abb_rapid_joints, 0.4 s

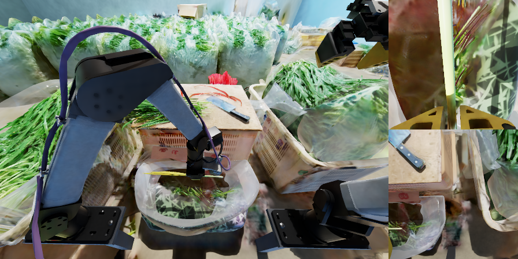R joints -14 76 98 -84 -7 -12, 270 -346 695, 47 1 -88, -1 -100 -2, 93. L joints -56 130 68 -27 3 36, 196 -2 277, -4 -4 -100, -100 2 3, 7. Camera -78 6 801, 72 0 -69, 1 -100 1
T_ROB_R: MoveAbsJ [-13.9,76.5,98.0,-84.0,-7.1,-11.7], vmax, fine, tool0;
T_ROB_R: g_MoveTo 93.0;
T_ROB_L: MoveAbsJ [-55.7,130.2,67.8,-26.8,2.9,35.6], vmax, fine, tool0;
T_ROB_L: g_MoveTo 6.8;

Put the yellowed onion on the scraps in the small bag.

T_ROB_L: MoveAbsJ [-57.2,142.0,71.8,-16.3,2.7,32.4], vmax, fine, tool0;
T_ROB_L: g_MoveTo 4.0;
